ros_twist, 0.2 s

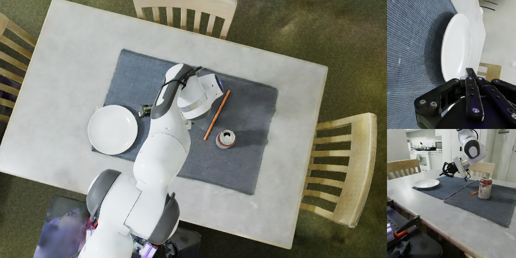R 552 54 94, -45 75 -49, -24 42 87, 0. Camera 391 -190 1253, 14 3 -99, 26 -97 1

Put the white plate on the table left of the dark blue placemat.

twist: {linear: {x: -0.004, y: -0.001, z: -0.013}, angular: {x: 0.00, y: 0.01, z: 0.00}}
gripper: {position: 0.029}
